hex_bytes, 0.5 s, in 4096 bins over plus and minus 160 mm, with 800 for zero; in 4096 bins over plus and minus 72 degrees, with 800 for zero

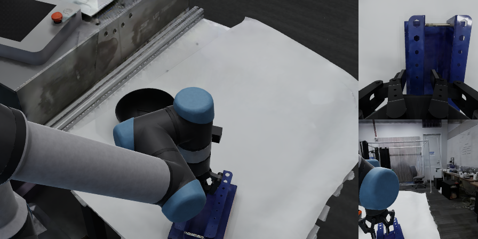R 28 908 634, 0 100 0, 96 0 -29, 41. Camera 999, 0 72 69, 100 0 0

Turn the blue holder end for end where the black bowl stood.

7FF7FD83A8008008008FF
